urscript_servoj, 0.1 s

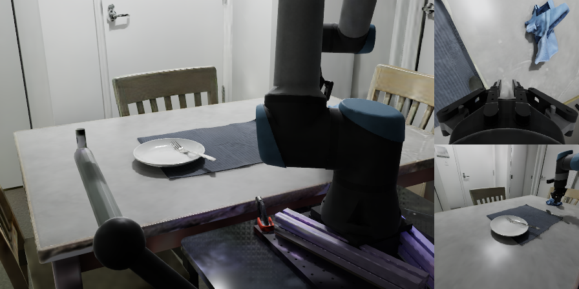R joints -216 -71 115 -138 -103 -17, 478 -249 93, -8 -22 -97, -31 -92 23, 25. Camera -596 600 504, 84 -41 -36, -44 -90 0
servoj([-3.7678, -1.2321, 2.0144, -2.4127, -1.7990, -0.3029])
rq_move(179)

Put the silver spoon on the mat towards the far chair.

servoj([-3.7753, -1.3318, 2.1652, -2.4343, -1.6811, -0.3297])
rq_move(180)
